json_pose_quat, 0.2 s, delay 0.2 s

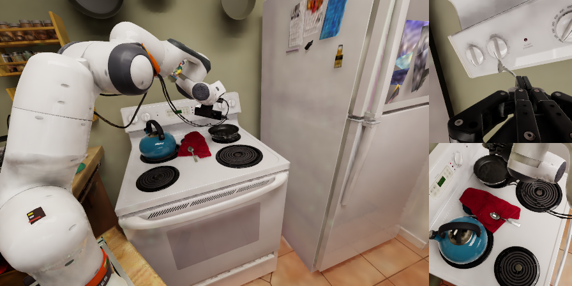R 820 239 255, 81 51 -29, -45 86 25, 3. Camera 39 -435 462, 67 60 -43, 64 -77 -9
{"arm": {"position": [0.820, 0.239, 0.255], "rotation": [0.547, -0.120, 0.793, 0.239], "gripper": 0.003}}

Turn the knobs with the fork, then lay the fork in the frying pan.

{"arm": {"position": [0.835, 0.256, 0.248], "rotation": [0.549, -0.113, 0.792, 0.241], "gripper": 0.000}}
